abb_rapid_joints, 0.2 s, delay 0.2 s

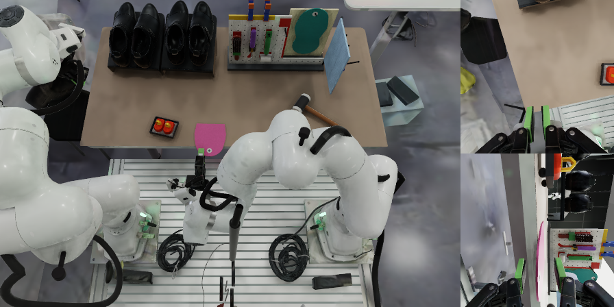R joints 66 42 29 -117 -95 77 69, 225 117 6, 99 -3 -11, 11 0 99, 36. L joints 9 -39 6 -142 0 113 26, 382 505 262, 18 -2 -98, -17 -98 -1, 10. Camera -262 12 1175, 39 0 -92, 0 -100 0
T_ROB_R: MoveAbsJ [66.1,42.2,29.4,-117.3,-95.5,77.4,69.2], vmax, fine, tool0;
T_ROB_R: g_MoveTo 36.2;
T_ROB_L: MoveAbsJ [9.3,-39.1,6.1,-141.9,0.3,113.5,25.7], vmax, fine, tool0;
T_ROB_L: g_MoveTo 9.9;

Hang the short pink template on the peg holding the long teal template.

T_ROB_R: MoveAbsJ [68.7,46.2,26.2,-114.7,-98.0,72.7,70.8], vmax, fine, tool0;
T_ROB_R: g_MoveTo 35.5;
T_ROB_L: g_MoveTo 9.6;
